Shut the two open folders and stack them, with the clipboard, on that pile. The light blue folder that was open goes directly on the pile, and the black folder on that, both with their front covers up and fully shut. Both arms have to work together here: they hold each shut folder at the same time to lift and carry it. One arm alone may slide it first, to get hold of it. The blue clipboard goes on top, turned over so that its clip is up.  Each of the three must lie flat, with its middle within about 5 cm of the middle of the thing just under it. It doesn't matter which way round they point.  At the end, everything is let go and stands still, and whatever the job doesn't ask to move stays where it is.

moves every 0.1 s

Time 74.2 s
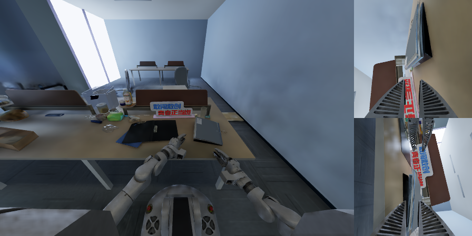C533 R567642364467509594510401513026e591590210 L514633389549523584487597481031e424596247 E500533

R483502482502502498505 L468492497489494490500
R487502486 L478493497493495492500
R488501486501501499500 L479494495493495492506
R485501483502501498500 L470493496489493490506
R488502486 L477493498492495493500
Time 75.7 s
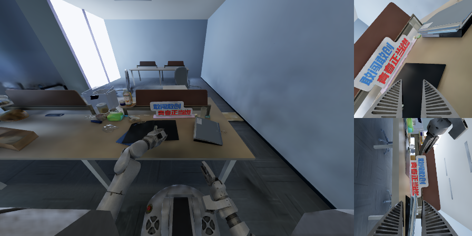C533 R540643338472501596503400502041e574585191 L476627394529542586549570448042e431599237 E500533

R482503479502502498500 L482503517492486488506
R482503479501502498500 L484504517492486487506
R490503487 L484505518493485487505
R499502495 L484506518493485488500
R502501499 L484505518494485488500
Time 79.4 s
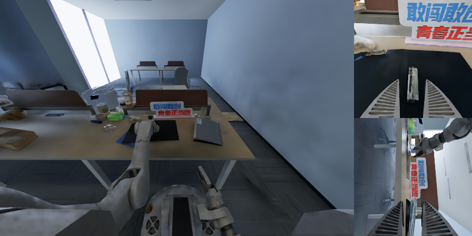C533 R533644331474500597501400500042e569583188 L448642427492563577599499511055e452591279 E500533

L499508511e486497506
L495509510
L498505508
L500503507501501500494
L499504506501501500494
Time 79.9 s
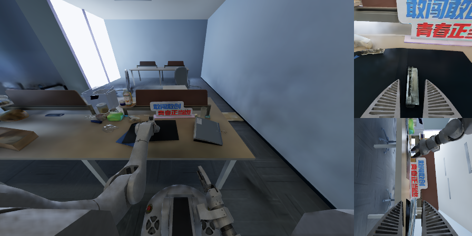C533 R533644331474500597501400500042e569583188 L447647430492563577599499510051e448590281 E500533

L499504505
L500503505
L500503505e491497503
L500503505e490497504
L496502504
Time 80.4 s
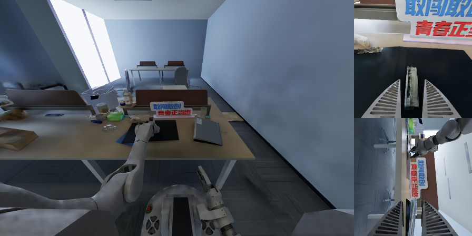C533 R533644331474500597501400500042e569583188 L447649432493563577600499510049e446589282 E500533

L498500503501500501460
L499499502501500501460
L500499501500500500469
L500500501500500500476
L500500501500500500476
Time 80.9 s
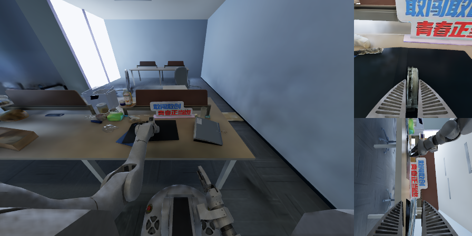C533 R533644331474500597501400500042e569583188 L447649433493563578600499510024e446589282 E500533

L500500500500500500476
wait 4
L501500486
L503501471500501500490
L505504461500502500490
L504505459500503500490
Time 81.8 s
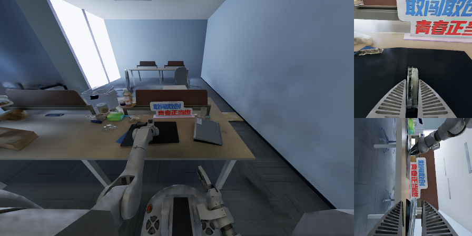C533 R533644331474500597501400500042e569583188 L448648423494562578600499508024e446594272 E500533

L503505460
L501505460499502501490
L503505460499503500490e491510464
L502505460e489509463
L501505459499502501490
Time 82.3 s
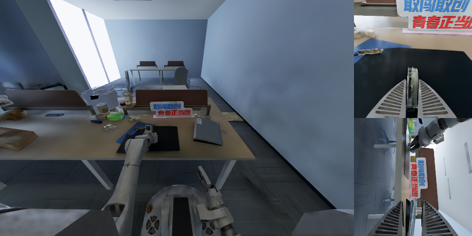C533 R533644331474500597501400500042e569583188 L450649404497562579600499505024e443599255 E500533

L501505459499502501490
L502505474
L503506476499502500490
L504504475
L503504474
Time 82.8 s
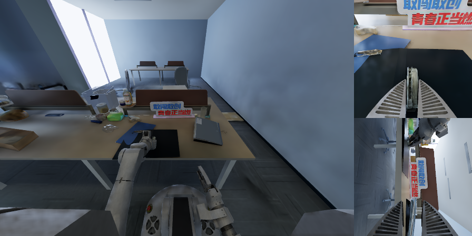C533 R533644331474500597501400500042e569583188 L450649393498562579600500503024e442601243 E500533

L503504484
L503504486499502499490
L503503486
L502503486
L502502488
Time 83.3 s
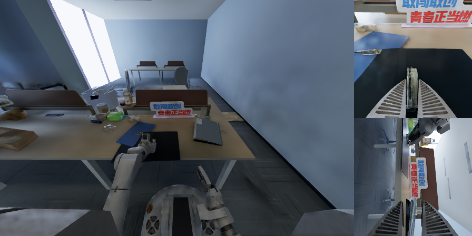C533 R533644331474500597501400500042e569583188 L450650386500562578600499501024e441601237 E500533

L502502490
L502502492
L503502493
L503502492
L503502492500501500490
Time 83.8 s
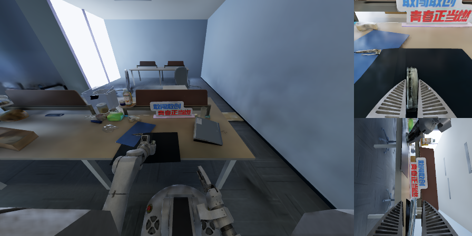C533 R533644331474500597501400500042e569583188 L451650382500562578600499501024e441601233 E500533

L502502494
L502501497
L502501498
L502502498
L502501498
L502501499
L502502499
L501501499
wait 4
L501501499499500500526
L501501499499500500526
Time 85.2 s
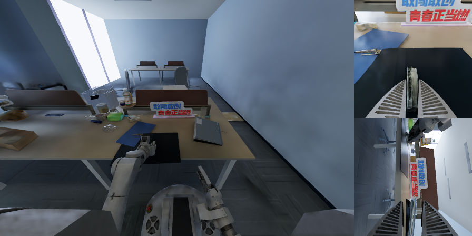C533 R533644331474500597501400500042e569583188 L451651381500563578600500500035e441601232 E500533

L500500500500500500524
L499497503501500500505
L499497502
L499498502
L499498501
L496482494501499499500
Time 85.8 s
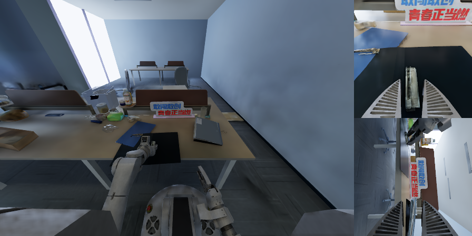C533 R533644331474500597501400500042e569583188 L451649381500562578600499500048e441601231 E500533

L493467486502499498500
L488469476503497495500
L483477471505495493500
L480488469506494492500
L478494470507494491500
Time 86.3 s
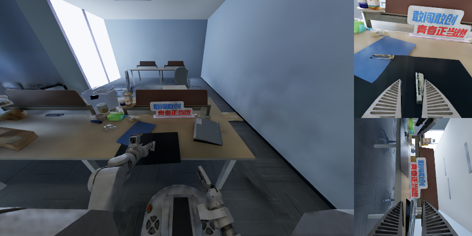C533 R533644331474500597501400500042e569583188 L443636371501555584599489507048e443598217 E500533

L481499474505495492500
L480500474505495491505
L478499473507495490505
L478501474506495491500e499482464
L478504473505496490500e495481467
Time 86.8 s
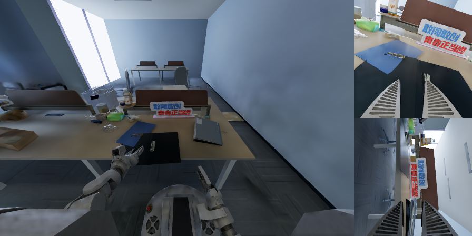C533 R533644331474500597501400500042e569583188 L432634359502544590595471512052e446591198 E500533

L474504472506496491500
L478505474506496492500
L478506474506496490500
L475506472506496489500e491483478
L477507474505496491500e486484481
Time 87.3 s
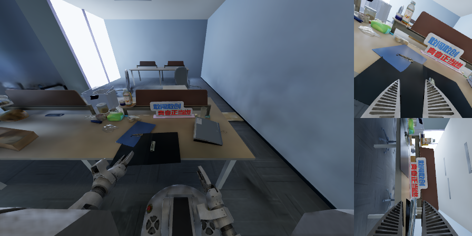C533 R533644331474500597501400500042e569583188 L420634347502532595587453514052e446584187 E500533

L477509474505497491505
L476509473507497489505
L479510477506497491500
L481515479506497490500e489496497
L480518478509497487500e484500502
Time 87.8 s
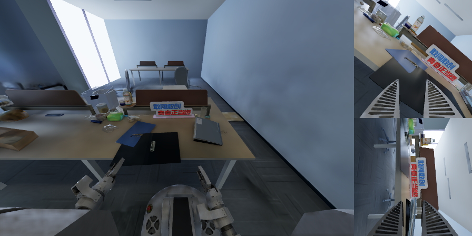C533 R533644331474500597501400500042e569583188 L409638336503519598576436510056e443581185 E500533

L482526480509498487500
L487527488508498488500
L492520495506499491500
L496516499505499494500
L498514500504499495500
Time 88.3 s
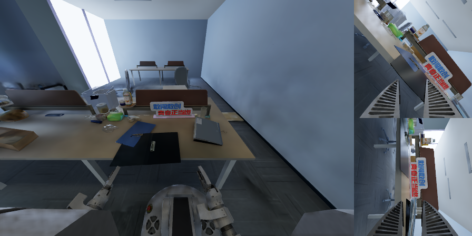C533 R533644331474500597501400500042e569583188 L405649331503507600564423504056e439585191 E500533

L499512501504499495500e492508514
L498509501503500497500e491506512
L499508501502501498500
L499506501502500498500
L499506501502500498500
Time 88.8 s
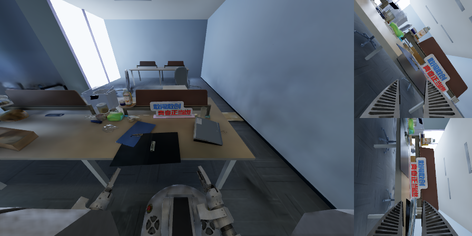C533 R533644331474500597501400500042e569583188 L405653331503503600560420500056e437588196 E500533

L499506501502500498500
L499505501502499498500
L499504501
L500502500
hold
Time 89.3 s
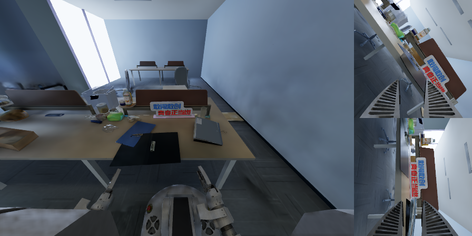C533 R533644331474500597501400500042e569583188 L404655331502500600558418499056e436590199 E500533

hold
hold
L500500515
L500500530
L501500525
L502499525
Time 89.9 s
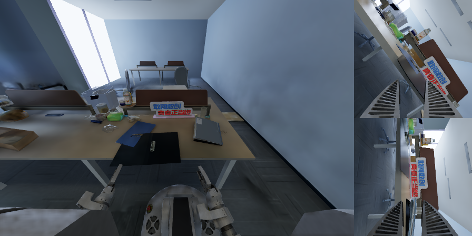C533 R533644331474500597501400500042e569583188 L404655339501499600558419499056e435592203 E500533

L503500530499501501500
L505487525498502508496
L505476513497502514500
L506470502496501518491
L508471498496501519493
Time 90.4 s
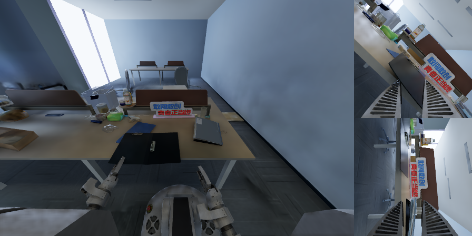C533 R533644331474500597501400500042e569583188 L406645347503504600573432501048e436591200 E500533

L511470497496501520492
L513471498496501520495
L516472498497502519495
L518474498497502519500
L521476499496502519495
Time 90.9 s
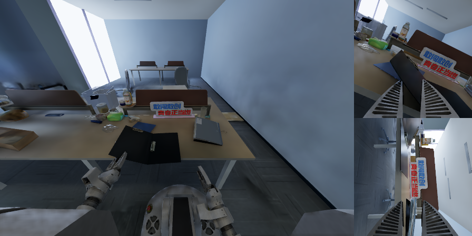C533 R533644331474500597501400500042e569583188 L413631348503512599592461502038e438584190 E500533

L522476499497502519500
L524478499497503519500
L526480500498503519500
L528481500498503519495
L529481500498504519495e494490490
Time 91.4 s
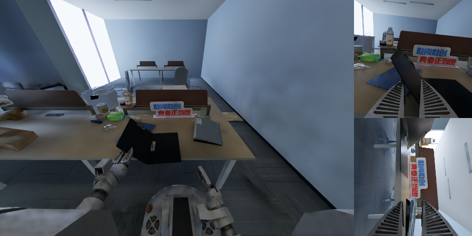C533 R533644331474500597501400500042e569583188 L425622348503516599600490499033e439580184 E500533

L531483501499504519494e493491492
L532487501499505519500
L533489501499505519500
L533491501499504519500
L534495501500504519500
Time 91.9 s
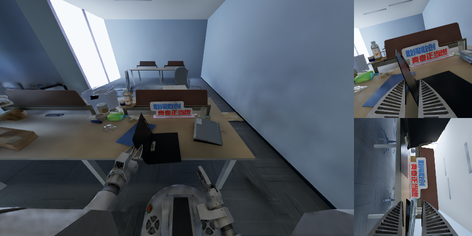C533 R533644331474500597501400500042e569583188 L442614350505518598597524491028e437577182 E500533

L534498501501505519500
L533502501501506519495
L532504501501507518495
L531507502502508517500
L530509502503508517500
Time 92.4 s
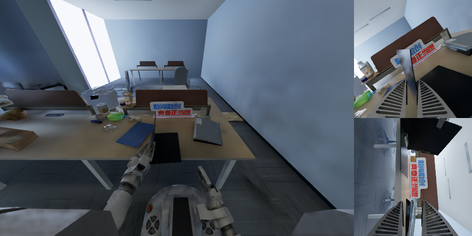C533 R533644331474500597501400500042e569583188 L461615351511518598580556481023e433579185 E500533

L531510502505508518500
L531511502505508518500
L530515502505509517500
L528516503506509517500
L527518502507508517500
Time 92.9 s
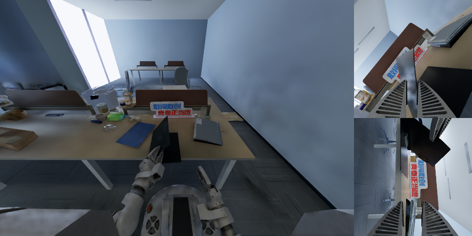C533 R533644331474500597501400500042e569583188 L474622351519514597559578477023e428583192 E500533

L525519502508508516500
L523522502508508516495
L522524502508508517495
L520526502509507517500
L518527502510507516500
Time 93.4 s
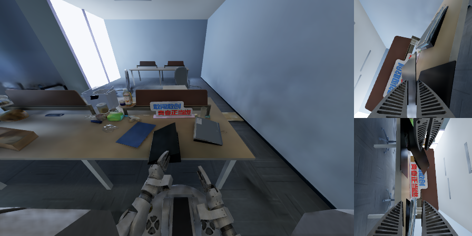C533 R533644331474500597501400500042e569584188 L487635351530507595528595484018e425588203 E500533

L515529502510507515500
L512529502510507516500
R486503504500497500500 L507523496508505512500
R472506509500494500500 L502517492506503508500
R474505509501495500500 L500510492503501505500
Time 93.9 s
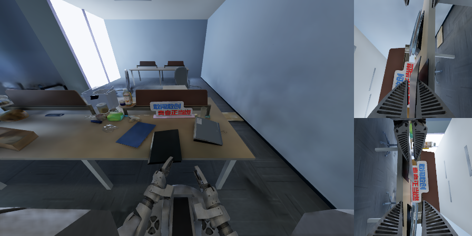C533 R527646333470500595500400500042e569585190 L492647349537502593508600495018e423592213 E500533

R474504510501495500500 L497506488
R467505511500493500500 L494504482
R474504510500494500500 L496505483
R474504510501494500500 L485505486501499502507
R467507510501493500500 L473505488501497502507
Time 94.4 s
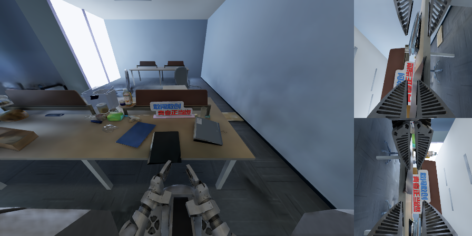C533 R516648336462500593500400500042e568589196 L489648344537501593507600496020e422591210 E500533

R474504509500494500500 L477506490500497502505
R477502509500495500500 L475505492500497502515
R474504508500495500500 L467503494501496503514
R474505509500495500500 L465504495501496503508
R483502507501496501500 L478503496501497502500
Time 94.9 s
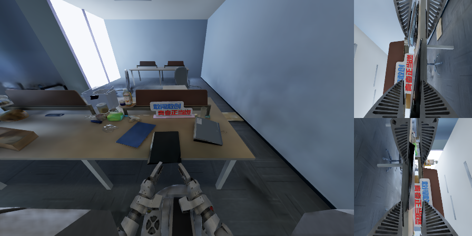C533 R503651340454500589500400500042e565593203 L474650340531501595503600498037e419588207 E500533

R485501506501496501500 L483503496500498502514
R485501505500497500500 L482502496500498502514
R485501505500497500500 L482502497501498502508
R487501503 L485501497501498501500
R490501503500498500500 L487501498
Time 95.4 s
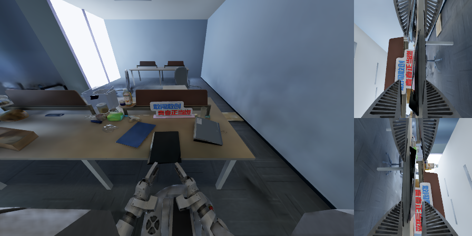C533 R497652342450500587500400500042e564595207 L467651339528501596501600499050e417587206 E500533

R491500502 L489500498500498501500
R492501502500498500500 L492501498
R492501501 L493501498
R493500502500498500500 L492500499501499501500
R493500501 L492500498
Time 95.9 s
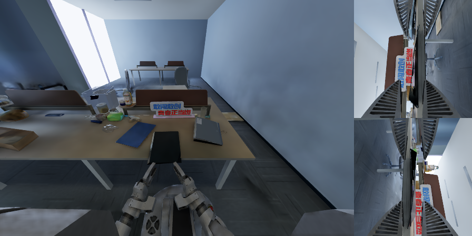C533 R495653343449500586500400500042e564596209 L464651339527501596501600499050e417586206 E500533

R493501501 L493500498
R494501500 L495500499
R496499501 L498501499
R498499500 L499500499
R498499500
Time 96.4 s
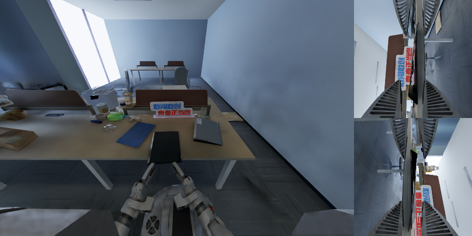C533 R494653343448500586500400500042e563596210 L462652339526501596500600499050e416586206 E500533

R498499500
R498499500
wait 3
R499499508 L499500508
R499499515 L499500515
R500500516 L500500517
R501501510 L501500510
R501501508 L501500509
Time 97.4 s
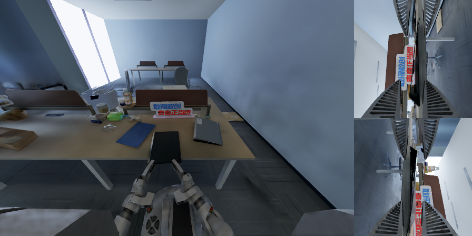C533 R493653348448500585500400500042e563597213 L461651344526500597500600500050e416587209 E500533

R501501509 L501501509
R501501509 L501501509
R502501508 L501501507
R502501507 L502501507
R502501507 L502501507
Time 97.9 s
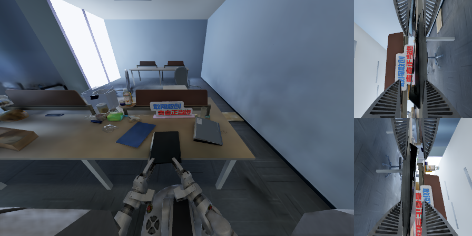C533 R492653351447500585500400500042e562598216 L461651347526500597500600500050e416588211 E500533

R502501507 L502502507
R502501506 L502502505
R502501504500500500460 L502501503499501500460
R502501502500500500460 L502501502499501500460
R502501501500500501478 L502500501500501500468
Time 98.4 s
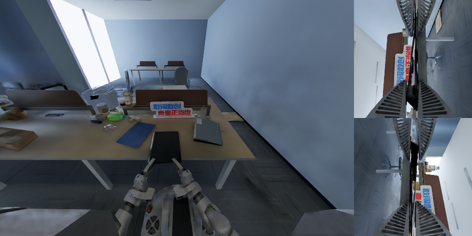C533 R492653353447500585500400500011e562599217 L461652349527501596500600499025e416588212 E500533

R503501501500501501490 L501500500500500500475
R503501501500501500490 L501500501500500500476
R502501500500501500490 L501500501500500500476
R502501501
R502501501
R502501500
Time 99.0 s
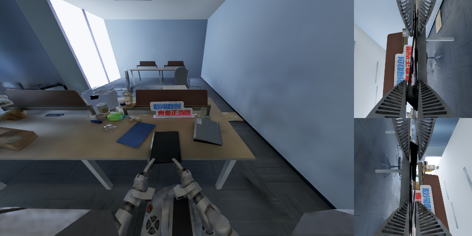C533 R492653353447499585501400499011e562598217 L461652349527501596500600499025e416588212 E500533

hold
R501482503 L501482503
R501464505 L500464505
R499453504 L500452504
R499453503 L499453503
R499453504 L499453503
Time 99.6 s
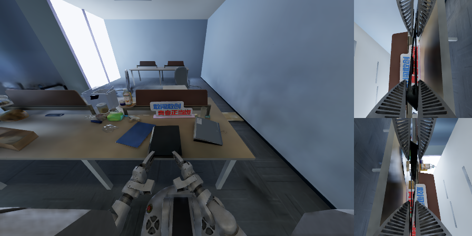C533 R493635356448500586500400500011e566597211 L462634352527502596500600498025e412583205 E500533

R499453504 L499453503
R499472502 L499471501
R499490499 L500489499
R499500499
hold
L499498500
L499498500
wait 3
R514498504 L513497506500501501490
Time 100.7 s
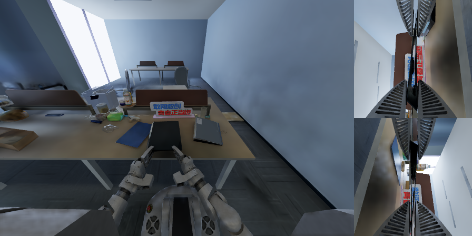C533 R493626357448499585501400500011e569595208 L463625353527502596499600498025e411580203 E500533

R528497509500502501490 L527495512500502501490
R531496510 L530493515501503501490
R530495510500503501490 L529492516501503501490
R532495510500503501490 L531492517501502502490
R530496509500502502490 L529493516501502502490
